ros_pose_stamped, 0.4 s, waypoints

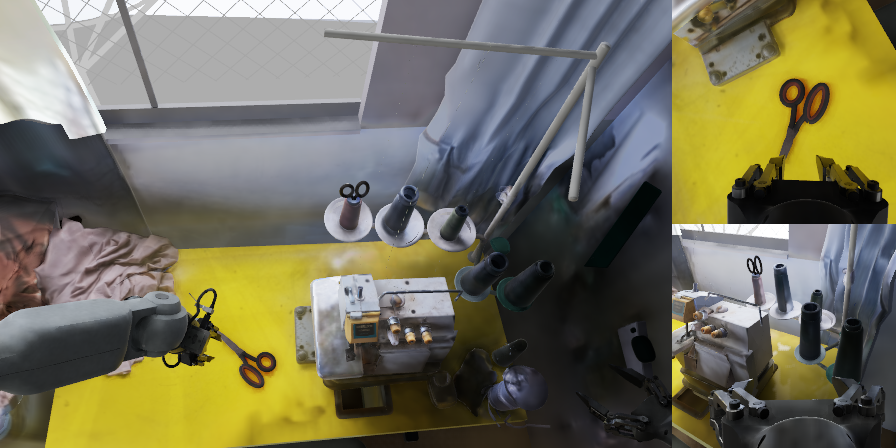R 295 -560 359, 71 42 -57, 51 -86 0, 89. L 430 142 127, 10 -24 -96, -92 36 -19, 37. Camera 152 -2 1191, 48 -11 -87, -5 -99 10
right_pose: {position: {x: 0.2953, y: -0.5598, z: 0.3590}, orientation: {x: -0.856, y: -0.232, z: -0.445, w: 0.122}}
right_gripper: {position: 0.0894}
left_pose: {position: {x: 0.4298, y: 0.1418, z: 0.1269}, orientation: {x: 0.552, y: -0.823, z: 0.131, w: 0.025}}
left_gripper: {position: 0.0368}

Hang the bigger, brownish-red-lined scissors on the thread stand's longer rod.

left_pose: {position: {x: 0.4440, y: 0.0918, z: 0.0366}, orientation: {x: 0.430, y: -0.903, z: 0.009, w: 0.000}}
left_gripper: {position: 0.0357}
